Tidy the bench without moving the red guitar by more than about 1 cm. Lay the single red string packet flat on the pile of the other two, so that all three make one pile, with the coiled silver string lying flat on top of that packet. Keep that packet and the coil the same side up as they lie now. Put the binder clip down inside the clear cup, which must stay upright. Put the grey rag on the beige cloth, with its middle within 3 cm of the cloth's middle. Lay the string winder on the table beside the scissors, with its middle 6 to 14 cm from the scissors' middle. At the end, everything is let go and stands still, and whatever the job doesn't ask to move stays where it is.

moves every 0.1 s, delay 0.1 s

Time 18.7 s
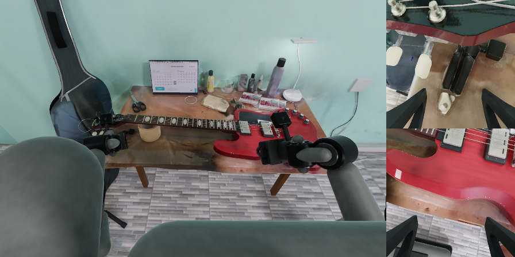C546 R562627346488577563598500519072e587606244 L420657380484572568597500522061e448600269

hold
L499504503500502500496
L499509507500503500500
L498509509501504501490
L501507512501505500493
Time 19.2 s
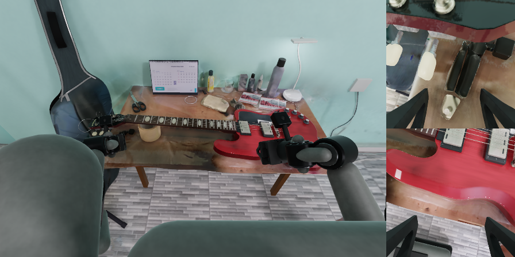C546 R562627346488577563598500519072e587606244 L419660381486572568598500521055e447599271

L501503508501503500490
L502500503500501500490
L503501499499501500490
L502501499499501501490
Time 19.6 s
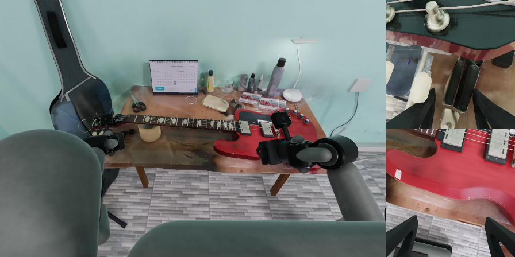C546 R562627346488577563598500519072e587606244 L418661384488571569598499518039e447597274

L502501499500501501490
L502501499500500500490
L502501499500500500490
L501500499500500500490
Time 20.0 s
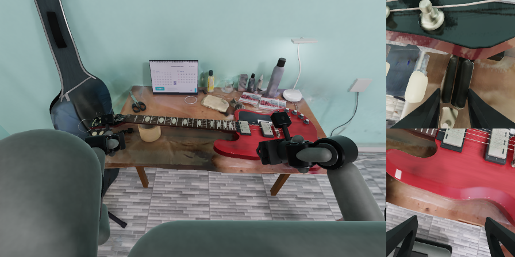C546 R562627346488577563598500519072e587606244 L419661384488572569598499518029e447597274

L501501499500500500490
L501501499500500500495
L501501499500500500495
L500498488500500500495
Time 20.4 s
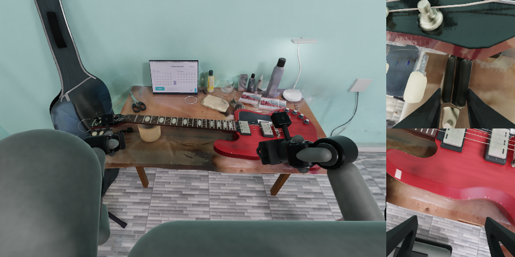C546 R562627346488577563598500519072e587606244 L419661384488571569598499518028e447598273

L499495477500500500505
L496495468
L492493469
L493489472
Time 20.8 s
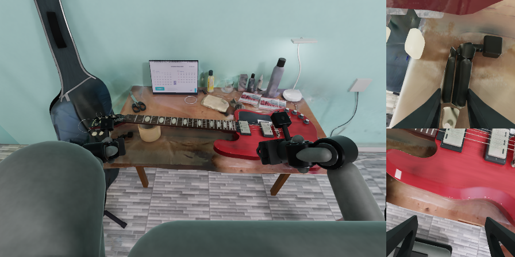C546 R562627346488577563598500519072e587606244 L421661376489572569599499516028e446602264

L497488473
L499486471
L502484471499498500500
L509476469499497500500e514510470
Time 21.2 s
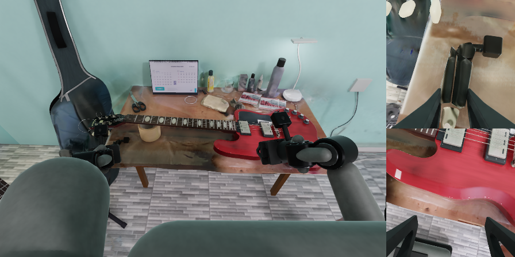C546 R562627346488577563598500519072e587606244 L421656365489572569599499517028e446605251

L515469467500496500500e521512470
L519466467501496500500
L521468465500496500500
L521466465500496500500
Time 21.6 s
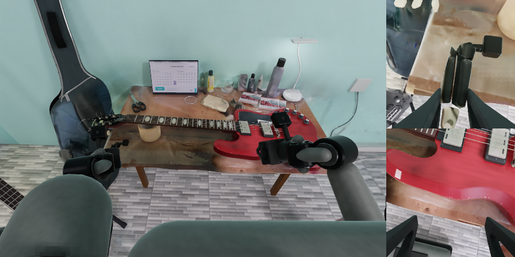C546 R562627346488577563598500519072e587606244 L427645351485572568598501520028e452609240

L521465467501496499500e533508480
L519468469501496499500e512490475
L514474475500497497500
R500498499 L506482483499498500500
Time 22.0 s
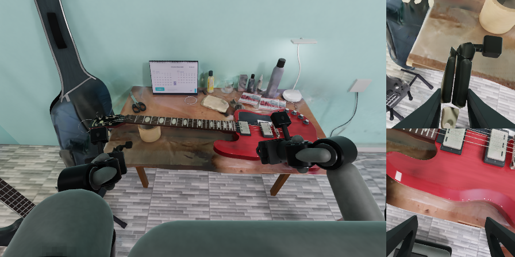C546 R562627347488576564598500519072e587604243 L437634339485572567597497525028e459610230

R500498497 L499484493501498503500
R499498500 L503484494501499501500
R499501500 L503485492500498501500
R501504498 L505483491500499501500
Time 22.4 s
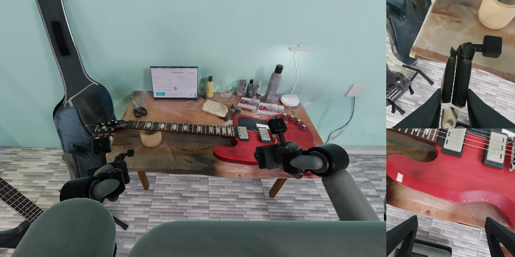C545 R562631348488576564598500519072e589601243 L438636335483573567596499527028e457606225

L504483492501498501500
L501487495
R499503499 L499491499
R499506499 L498494502
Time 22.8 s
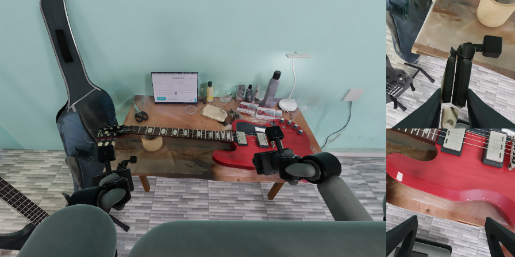C546 R562640348488576563598500519072e590602242 L440642333482573566596499528028e459607221

R500508499 L497495502
R500505500 L498495502
L498495502
L498496502
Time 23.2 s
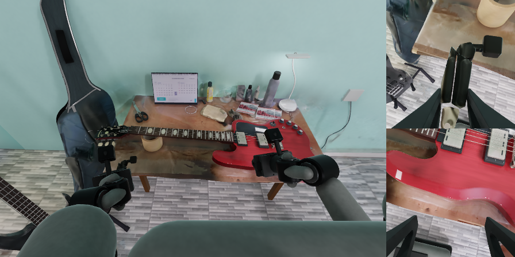C546 R562642348488577563598500519072e590602241 L440642333481573566596499528028e459607221

L498497501
L499498501
L499498501
L499498500
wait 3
B506499500
B510498500
B515498500
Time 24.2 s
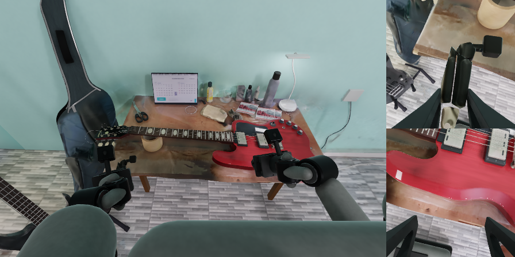C546 R562643348488577563598500519072e590602242 L440642333481572566596499528028e459607222

B518497500
B519497500
B519497500
B519497500
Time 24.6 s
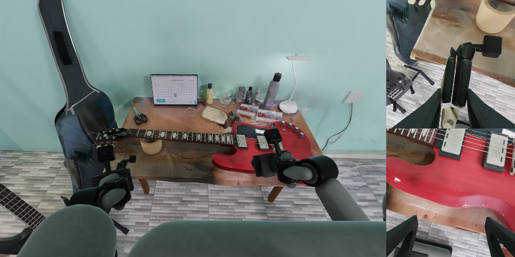C547 R559644352487577563598500519072e588604245 L437643336481572566596499529028e457609225

B519497500
B519497500
B519497500
B519497500
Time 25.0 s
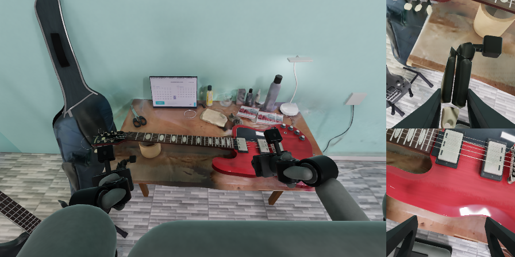C545 R561641346488577563598500519072e588601239 L438640331481572567596499528028e458606220

B519497500
B519497500
B519497500
B519497500
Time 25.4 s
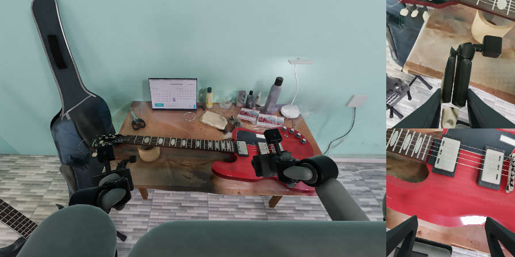C546 R562644347488577563598500519072e590603241 L439643332481572566596499529028e459608221

B519497500
B519497500
B518497500
B518497500
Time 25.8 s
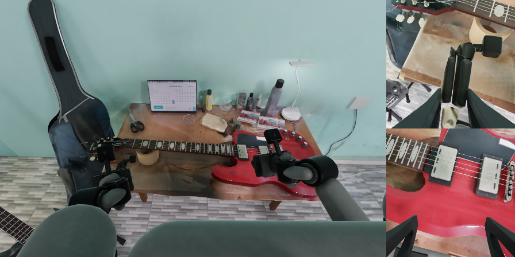C546 R559642348488577563598500519072e587602242 L437641333481572566596499529028e456607222

B518497500
B519497500
B519498500
B519498500
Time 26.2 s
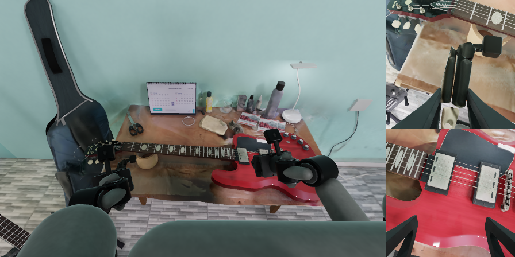C546 R563644346487577563598500519072e591603240 L440643331480572566596499529028e460608219

B519497500
B519497500
B519497500
B519497500
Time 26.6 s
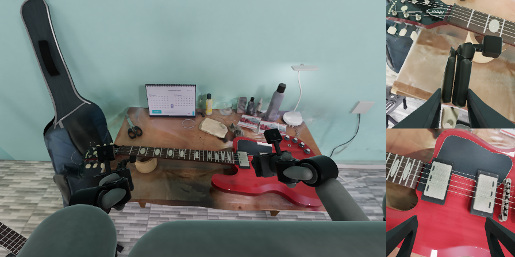C546 R562645346488577563598500519072e590605239 L440644331481572567596499528028e459610220

B519497500
B519497500
B519497500
B519497500
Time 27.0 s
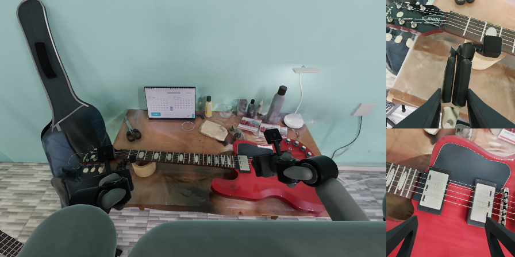C546 R559645346488577563598500519072e587605239 L437644332481572567596499528028e456610220

B519497500
B519497500
B519497500
B518497500
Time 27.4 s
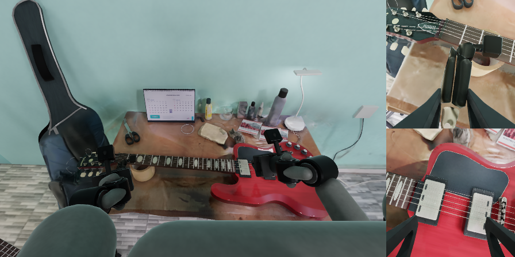C546 R560647348488577563598500519072e588607242 L437646333481572566596499528028e457612222

B518497500
B518497500
B519497500
B519498500
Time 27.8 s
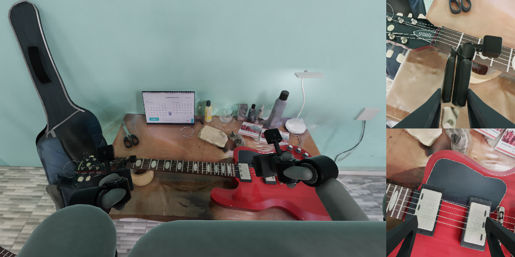C546 R561644347488577563598500519072e589604241 L438643332481572567596499528028e458609221

B519498500
B519497500
B519497500
B519497500
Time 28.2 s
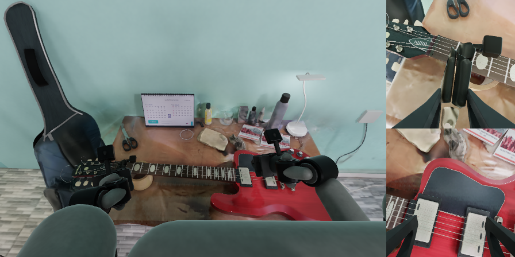C546 R562643348488577563598500518072e590603241 L440642334481572567596499528028e459608223

B519497500
B519497500
B519497500
B519497500
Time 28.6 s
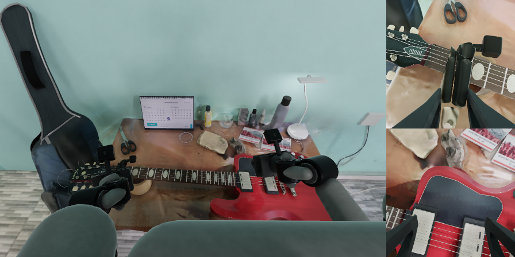C546 R561641347488577563598500518072e589601240 L439640333481572567596499528028e458606221

B519497500
B518497500
B518497500
B518497500
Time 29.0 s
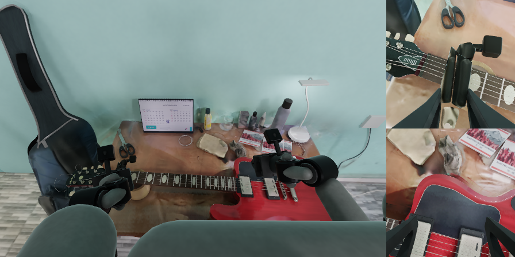C546 R563643344488577563598500519072e591603238 L441642330481572567596499528028e460608218

B519497500
B519497500
B519497500
B519497499
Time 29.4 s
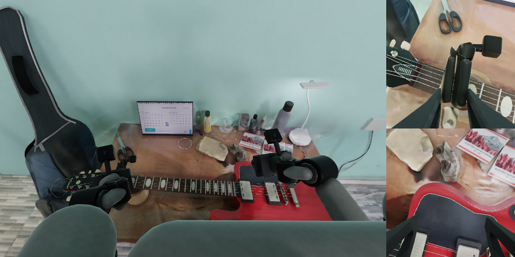C546 R558642346488577563598500519072e587602239 L436641331481572566596499529028e456607219

B519497500
B519498500
B519498500
B519498500
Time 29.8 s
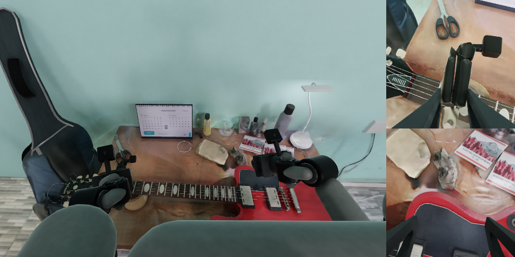C546 R563639351487577563598500519072e592598245 L441638336480572566596499529028e461603225

B519497500
B519497500
B519497500
B518497500
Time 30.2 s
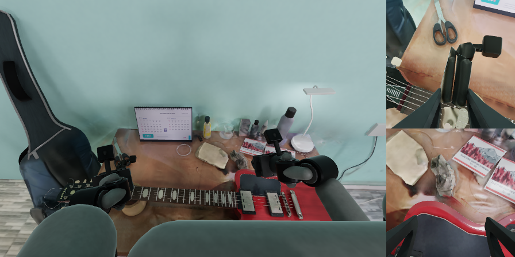C546 R561643347488577563598500518072e587602241 L438642334481572567596499527028e456607222

B518497500
B518497500
B519497500
B519497500
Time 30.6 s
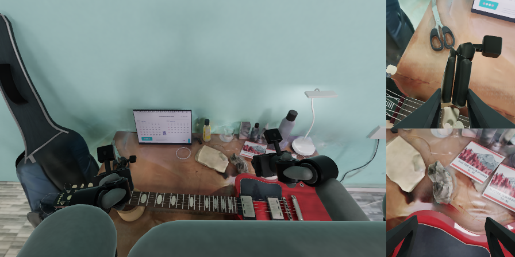C545 R560644348488577563598500518072e587603241 L437643333481572567596499528028e456608222

B519497500
B519497500
B519497500
B519497500
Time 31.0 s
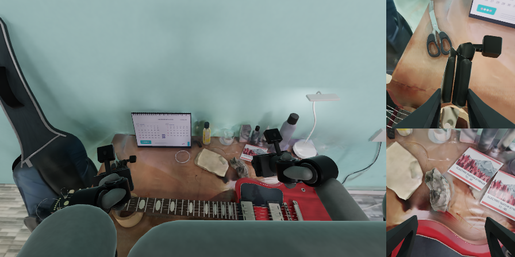C546 R561643347488577563598500519072e589602241 L438642332481572567596499528028e458607221

B519497500
B519497500
B519497500
B519497500
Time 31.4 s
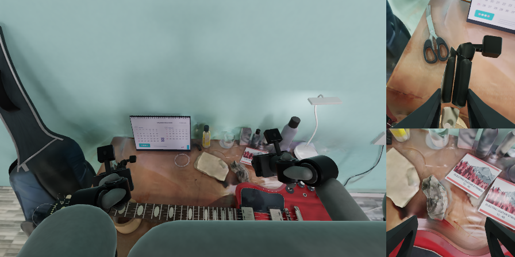C546 R563643347487577563598500519072e592603241 L441642332480572566596499529028e461608221

B519497500
B519497500
B519497500
B518497500
